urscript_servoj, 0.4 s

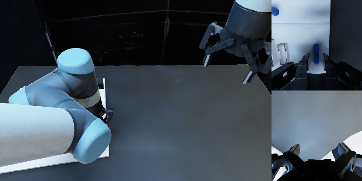R joints -205 -116 115 -90 -90 18, 337 -255 314, 0 1 -100, -67 -74 -1, 85. L joints -223 -87 137 -140 -90 -48, 364 97 53, 0 0 -100, 9 -100 0, 28. Camera 22 -30 597, 68 -2 -73, -5 -100 -1
servoj([-3.5705, -2.0173, 2.0102, -1.5633, -1.5656, 0.3067]) # right
rq_move(0) # right
servoj([-3.8869, -1.5247, 2.3958, -2.4397, -1.5724, -0.8343]) # left
rq_move(172) # left

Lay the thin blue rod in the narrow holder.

servoj([-3.8862, -1.4806, 2.4121, -2.4991, -1.5729, -0.8336]) # left
